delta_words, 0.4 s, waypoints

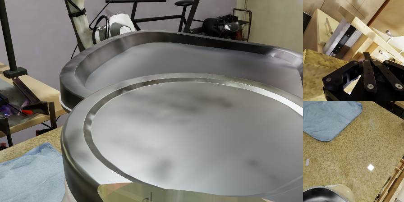R -17 534 1078, 29 90 -33, 94 -33 -7, 0. Camera 530, 0 42 91, 100 0 0

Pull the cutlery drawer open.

R right 2 down 9 away 2 tipaway 1 tipleft 1
